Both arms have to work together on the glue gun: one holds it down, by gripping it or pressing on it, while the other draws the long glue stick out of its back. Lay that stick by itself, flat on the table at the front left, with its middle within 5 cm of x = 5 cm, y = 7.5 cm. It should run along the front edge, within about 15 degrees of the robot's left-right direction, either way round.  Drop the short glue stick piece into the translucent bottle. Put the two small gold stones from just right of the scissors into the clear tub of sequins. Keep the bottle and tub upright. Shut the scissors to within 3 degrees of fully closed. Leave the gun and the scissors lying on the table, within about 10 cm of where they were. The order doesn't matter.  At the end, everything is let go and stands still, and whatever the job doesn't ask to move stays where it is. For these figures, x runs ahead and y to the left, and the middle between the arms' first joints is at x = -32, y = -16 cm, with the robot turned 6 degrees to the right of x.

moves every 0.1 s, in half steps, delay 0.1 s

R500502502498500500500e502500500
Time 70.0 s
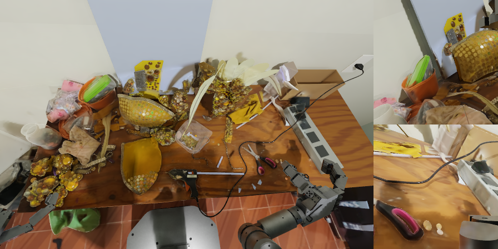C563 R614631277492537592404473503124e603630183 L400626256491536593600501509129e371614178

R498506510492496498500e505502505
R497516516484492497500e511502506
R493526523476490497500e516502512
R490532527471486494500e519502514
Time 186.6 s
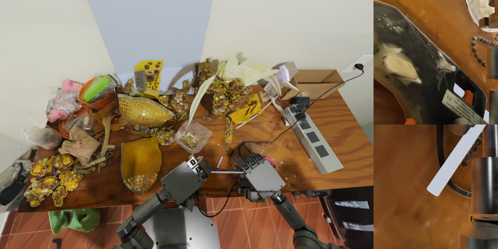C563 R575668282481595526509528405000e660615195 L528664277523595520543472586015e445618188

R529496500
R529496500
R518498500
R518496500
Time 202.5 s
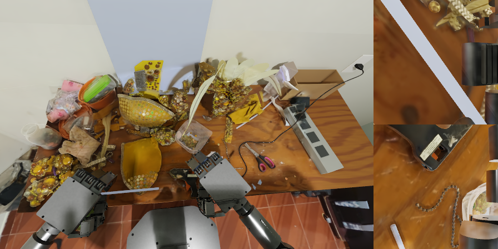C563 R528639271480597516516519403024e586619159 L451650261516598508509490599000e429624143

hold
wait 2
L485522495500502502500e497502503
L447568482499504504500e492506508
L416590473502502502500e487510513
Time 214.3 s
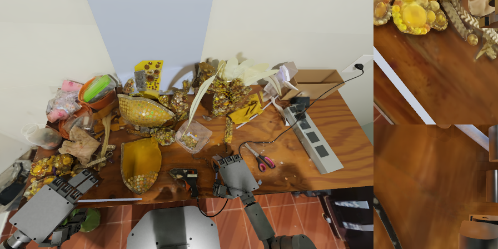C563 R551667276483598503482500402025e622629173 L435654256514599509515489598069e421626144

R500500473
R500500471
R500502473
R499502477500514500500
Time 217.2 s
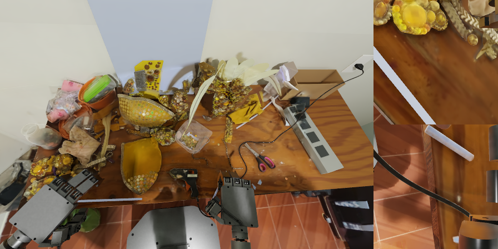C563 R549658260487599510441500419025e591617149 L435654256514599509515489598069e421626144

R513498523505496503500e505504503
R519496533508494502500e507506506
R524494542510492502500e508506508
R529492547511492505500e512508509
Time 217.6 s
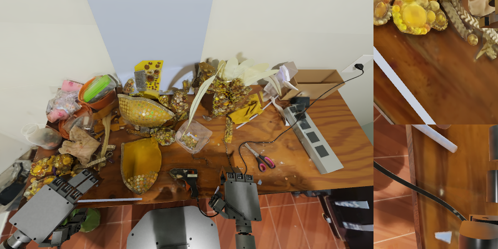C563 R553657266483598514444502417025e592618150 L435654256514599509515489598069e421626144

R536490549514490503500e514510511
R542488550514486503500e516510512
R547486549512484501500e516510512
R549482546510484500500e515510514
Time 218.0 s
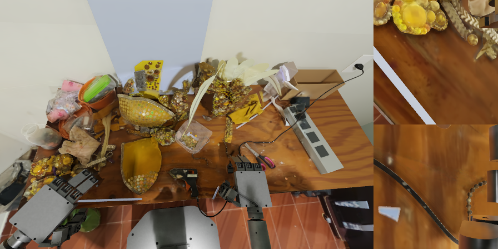C563 R561655277479595521452509413025e595619152 L435654256514599509515489598069e421626144

R553480538508482500500e517508514
R555480530506480499500e517508514
R556480525505480497500e517508514
R558480515503482497500e515508516
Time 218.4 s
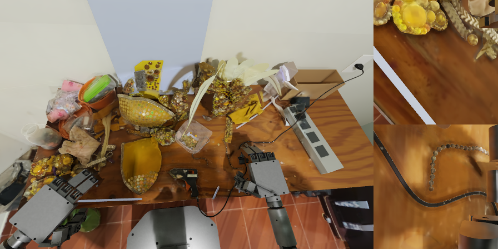C563 R573651283476594522465513407025e599621155 L435654256514599509515489598069e421626144

R560484505499482494500e517506514
R558486498495482493500e515506514
R557488492493486492500e513506513
R557490484492488492500e512504513
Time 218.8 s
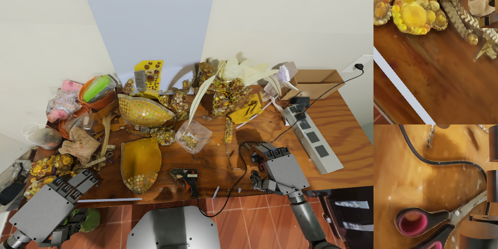C563 R585648283477596517477511403025e602622158 L435654256514599509515489598069e421626144

R554492479490488492500e510504512
R550494476490490492500e508504512
R544496477489494494500e506502510
R536498477489496495500e507502508
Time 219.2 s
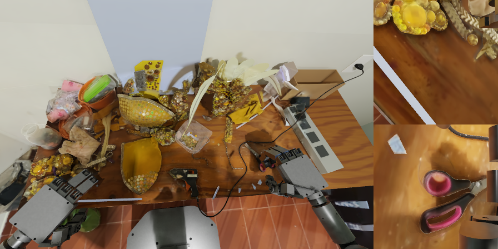C563 R595647278480598507484504401025e603623160 L435654256514599509515489598069e421626144

R529498480491496494500e505502507
R522498484493498494500e503502505
R512498490e502500502
R507500497e502500502
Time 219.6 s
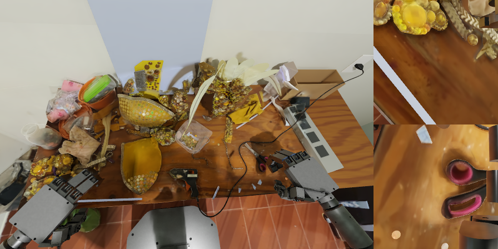C563 R600647274484599502485499401025e604623161 L435654256514599509515489598069e421626144

hold
hold
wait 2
L513504495498500500500e503498495
L547508484491502494500e506492481
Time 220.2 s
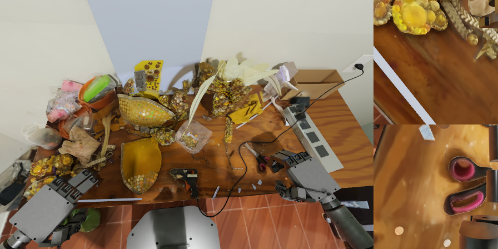C563 R600646275484599502485499401025e604623161 L436654256514599508515489598069e421625142

L585512465482504490500e510484465
L615506449478504487500e515476450
L631492436477502483500e517468440
L632474431476500478500e516464438
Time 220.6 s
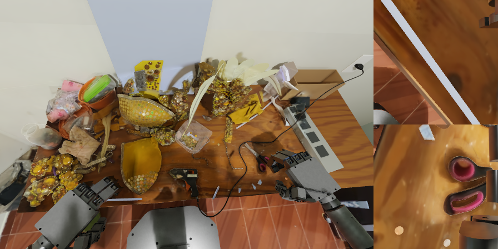C563 R600646275484599502485499401025e604623161 L459655246524597493517503599069e424621134

L619458434478498477500e512462443
L596450443484496480500e511464451
L571452456487494483500e509470461
L540468474492496488500e505480477
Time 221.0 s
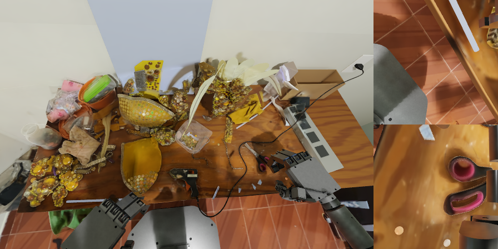C563 R600646275484599502485499401025e604623161 L480645234539590482516513598069e426615125

L514488491e502492492
hold
hold
hold
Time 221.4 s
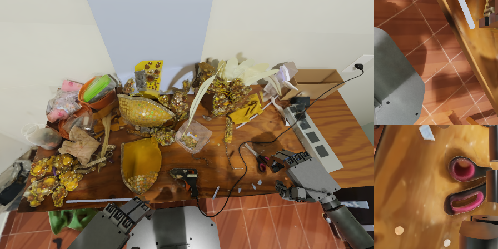C563 R600646275484599502485499401025e604623161 L482643232541589481515514598069e427613123

hold
L503502503e502502502
L512508513497498497500e506508511
L525516524495496495500e511516527
L543520536493498492500e516522540
L562522542490500490500e521526556
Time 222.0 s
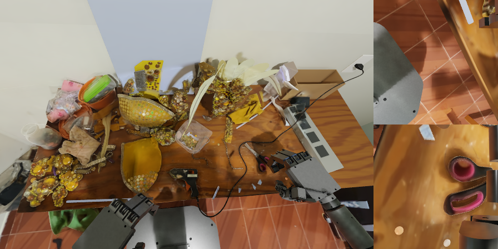C563 R600646275484599502485499401025e604623161 L487646237545587478514517597069e429616128

L580522546490500492500e522528566
L598520546491504494500e525528575
L616514542493508496500e526524586
L628508534496512501500e529520594
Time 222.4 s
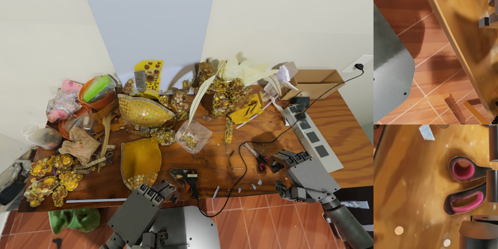C563 R600646275484599502485499401025e604623161 L507652245548583470518524595070e434621143

L634502525499516506500e527514600
L632500516503520513500e528506604
L623500510510520519500e528498604
L609502507517520524500e529490602
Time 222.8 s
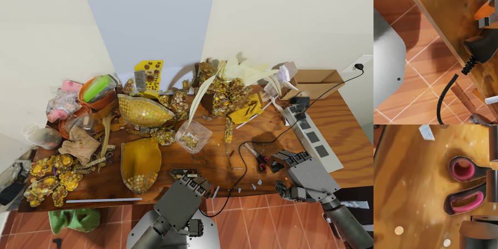C563 R600646275484599502485499401025e604623161 L535653248537587466528525593070e439623164

L590504507522518529500e525482600
L568508515528516533500e525476593
L548508523532512532500e522470585
L530508531534510532500e518468576
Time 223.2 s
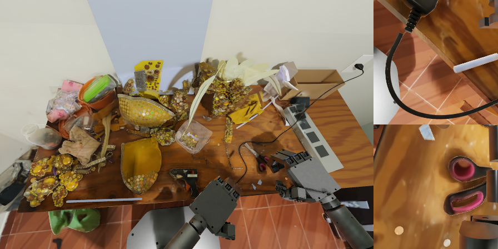C563 R600646275484599502485499401025e604623161 L550656251512597480535515593070e444618183

L514504540536508530500e517468565
L505500542531504525500e513470554
L497496540528504521500e511474543
L497494534521502515500e507480532
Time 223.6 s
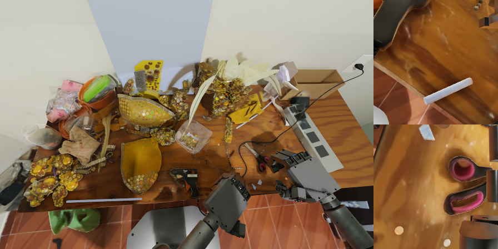C563 R600646275484599502485499401025e604623161 L552656259493600503537500593070e447613194

L495496521514500509500e504488517
L498496508505500503500e501496506
hold
hold
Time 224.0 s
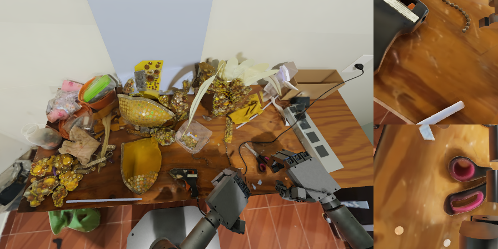C563 R600646275484599502485499401025e604623161 L551656261489599508537496593070e448611198

hold
hold
L496512501e494498507
L481538502e484498517
L467554509e476498525
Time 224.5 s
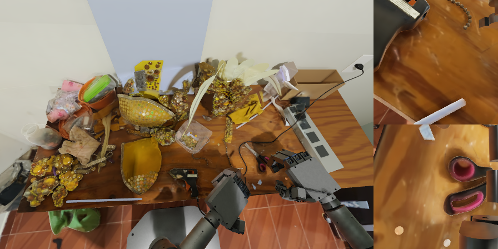C563 R600646275484599502485499401025e604623161 L550659261490599507537497593070e447611199

L469546512e479498522
L484518509e490498510
L495502503
hold
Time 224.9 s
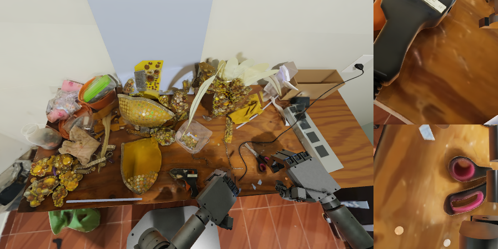C563 R600646275484599502485499401025e604623161 L546665263489599508537496593070e444610202

hold
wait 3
L498500502
hold
hold
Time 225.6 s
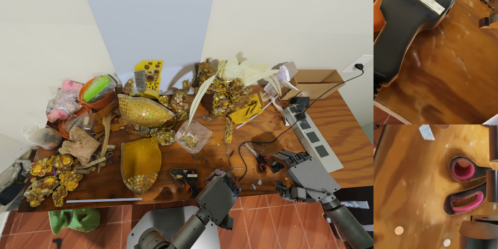C563 R600646275484599502485499401025e604623161 L546665263489599509537496593070e444610202

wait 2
L500502500
L500504500
L500506500
L500506500
L500506500
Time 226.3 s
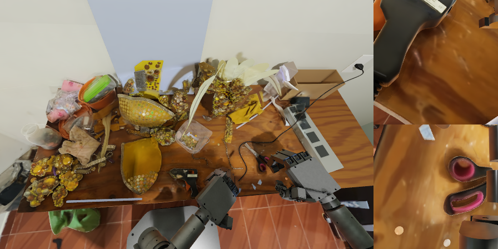C563 R600646275484599502485499401025e604623161 L546666263489599509537496593069e444610202

L500506500
L500504500
L500504500
L500504500
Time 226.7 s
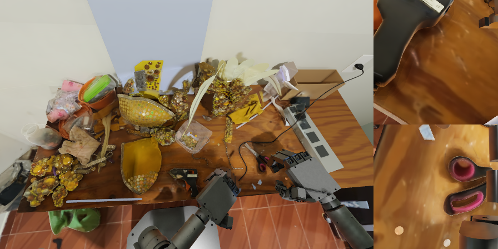C563 R600646275484599502485499401025e604623161 L546666263489599509537495593069e445609203

L498504500500502500487
L498506498500502500487
L498506498
hold
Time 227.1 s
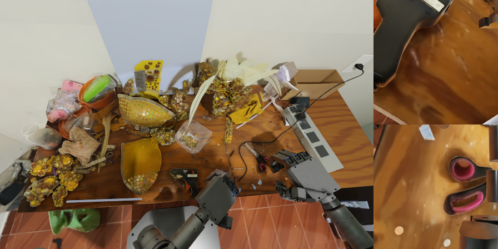C563 R600646275484599502485499401025e604623161 L546666263489599510538495592055e444609203

hold
hold
hold
L498502500500500500490
L498502498500500500490
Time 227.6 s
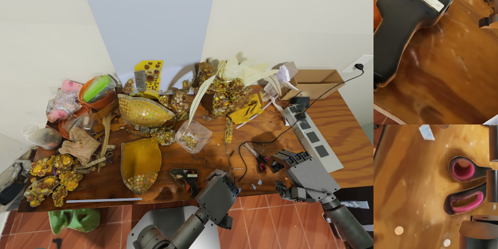C563 R600646275484599502485499401025e604623161 L546666263489599510538495592050e444609203

hold
hold
hold
hold
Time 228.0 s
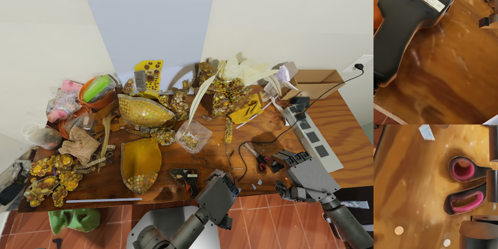C563 R600646275484599502485499401025e604623161 L546666263489599510538495592047e444610203

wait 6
L500490500
L500478500
L498488500
L500486502
L498480508
